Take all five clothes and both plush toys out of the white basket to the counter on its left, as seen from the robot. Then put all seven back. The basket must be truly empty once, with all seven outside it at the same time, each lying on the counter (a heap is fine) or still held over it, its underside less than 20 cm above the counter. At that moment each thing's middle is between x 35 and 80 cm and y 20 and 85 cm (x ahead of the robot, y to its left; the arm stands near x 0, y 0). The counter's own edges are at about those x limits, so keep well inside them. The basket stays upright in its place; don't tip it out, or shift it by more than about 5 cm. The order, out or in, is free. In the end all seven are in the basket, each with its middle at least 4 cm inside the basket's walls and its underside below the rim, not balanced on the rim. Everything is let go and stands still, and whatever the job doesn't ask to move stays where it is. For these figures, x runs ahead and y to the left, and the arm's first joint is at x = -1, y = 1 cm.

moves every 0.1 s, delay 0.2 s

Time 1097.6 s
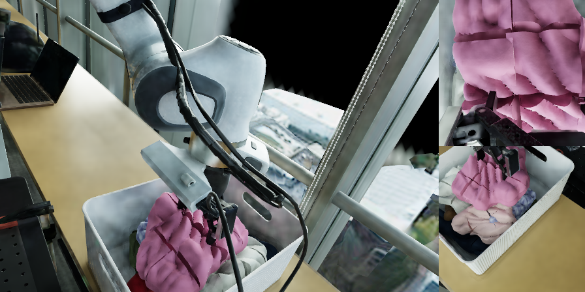C528 R507604349500600500431500572088e418470312

R498499499
hold
hold
hold
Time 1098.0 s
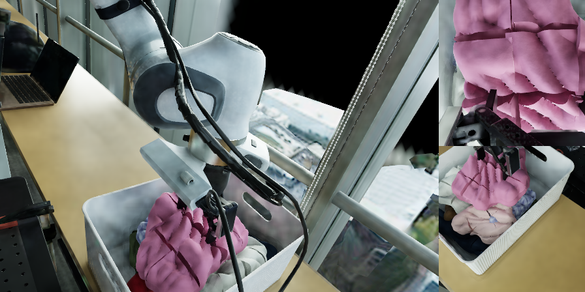C528 R506603349500600500431500572088e417469312

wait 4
R500480500
R500461500
R500443500
R501432498
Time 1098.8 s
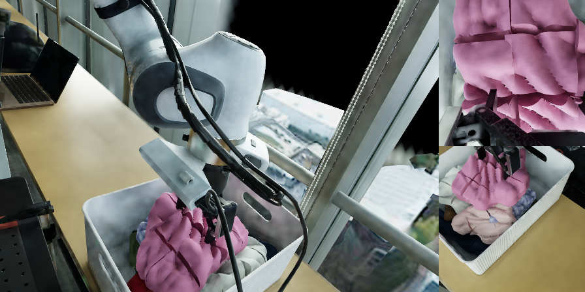C528 R506601349499600500431499572088e415468310

R496430492
R491433487497501499500
R484438482496502499500
R478441480496502499500
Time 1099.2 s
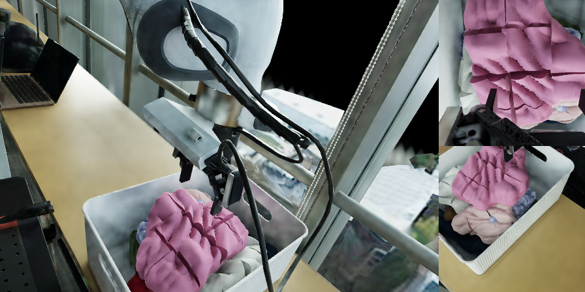C528 R504581349498600503430497571088e407462303

R483461483496502498500
R488479487497502498500
R494495491497502499500
R498503493496502499500
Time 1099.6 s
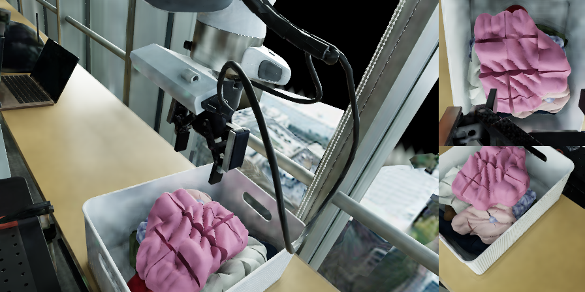C528 R500565346499600503430497571088e400458297

R501504494496502499500
R502503495496502499500
R503502497497502499500
R502501499
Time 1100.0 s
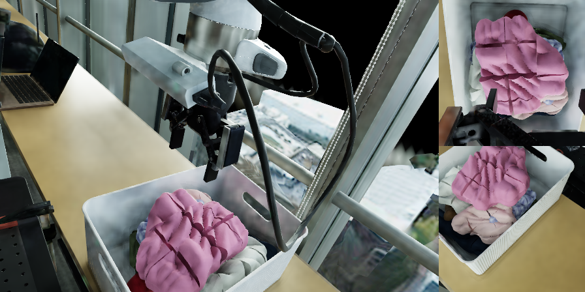C528 R498566344499600502430498571088e398458295

R502501500
R502501500
R502501500
R502501500
